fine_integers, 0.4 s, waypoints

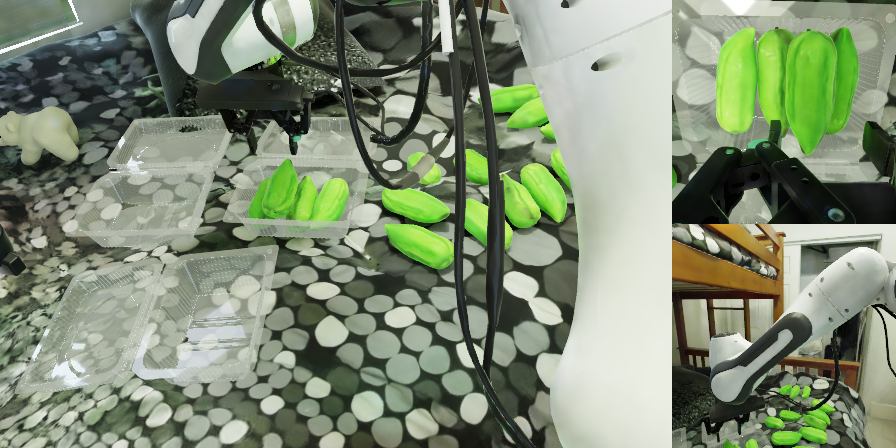R 551 440 145, 7 1 -100, 3 100 1, 63. Camera -250 176 724, 72 16 -67, 13 -99 -10
55120,43957,14528,411,30703,180,6252

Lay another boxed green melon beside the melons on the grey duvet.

54384,44191,6354,385,29687,-95,6224
